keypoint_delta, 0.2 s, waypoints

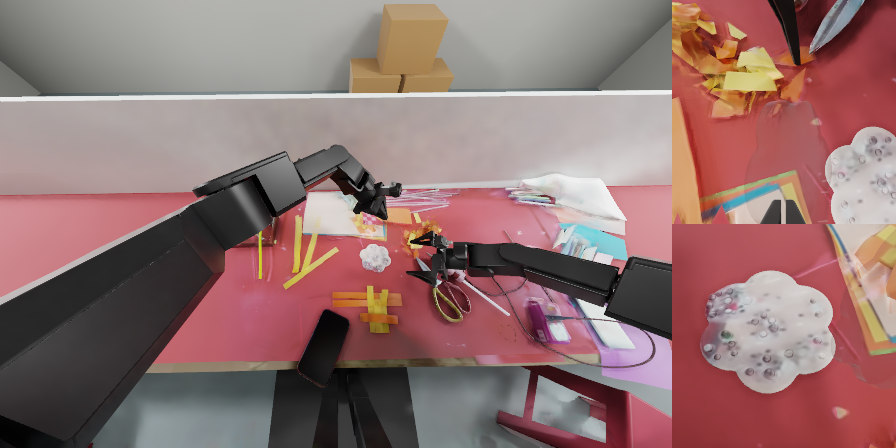R 232 548 193, -79 56 24, 30 1 95, 100. L 146 488 300, 64 70 -31, -44 0 -90, 2. Base. Camera 617, 0 87 49, 100 0 0

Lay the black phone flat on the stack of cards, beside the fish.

R500500500499500496501500504 L499500500493501487506501514 B500500500
